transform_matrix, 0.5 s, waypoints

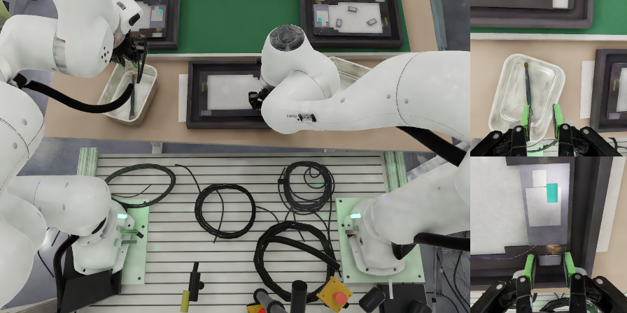R 299 -96 37, 1 -1 -100, 2 -100 1, 34. L 378 286 159, 17 0 -99, 1 -100 0, 27. Camera -144 10 973, 31 0 -95, 0 -100 0
right matrix: 1.000 0.018 0.006 0.299 0.018 -1.000 -0.007 -0.096 0.006 0.007 -1.000 0.037; gripper: 0.034
left matrix: 0.986 0.006 0.168 0.378 0.006 -1.000 -0.001 0.286 0.168 0.002 -0.986 0.159; gripper: 0.027

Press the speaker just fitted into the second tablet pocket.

right matrix: 1.000 0.014 -0.004 0.300 0.014 -1.000 -0.007 -0.096 -0.004 0.007 -1.000 0.043; gripper: 0.035
